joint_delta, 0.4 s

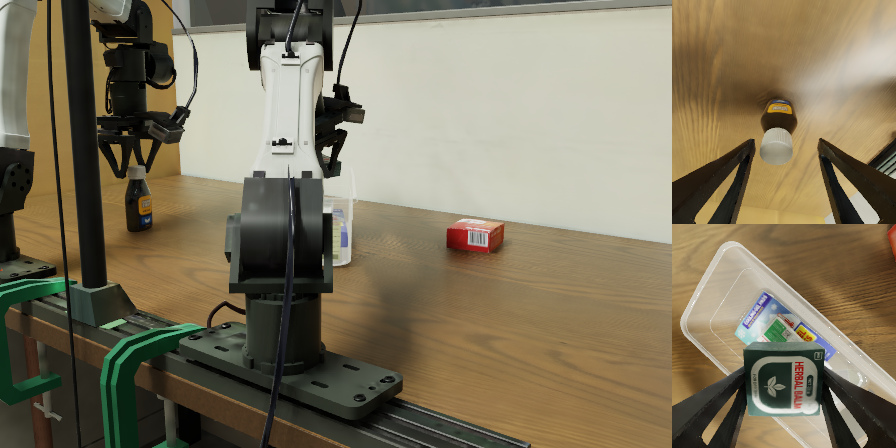R joints 39 141 140 -70 9 50, 445 76 122, 32 8 -94, -21 -97 -15, 62. L joints 19 101 77 -66 1 92, 298 355 109, -1 -1 -100, -95 -30 1, 61. Camera -391 -601 271, 78 59 -22, 60 -80 0

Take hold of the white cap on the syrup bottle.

R518509560462572777486 L498509503513498508475
